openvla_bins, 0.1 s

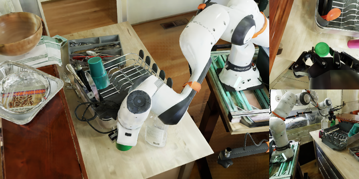R -48 176 1069, -17 42 89, 78 -49 38, 63. Camera 1035, 0 -67 -74

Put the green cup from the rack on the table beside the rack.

127 134 132 129 126 128 70
